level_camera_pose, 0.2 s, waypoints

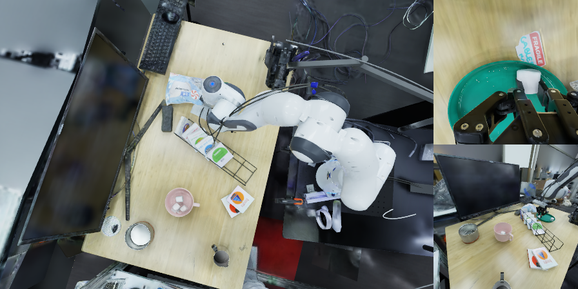R -10 1382 365, 0 100 0, -88 0 47, 24. Camera 1406, 0 99 13, 100 0 0
R497845341500600500412500547024

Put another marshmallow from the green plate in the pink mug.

R497845341500600500411500546024
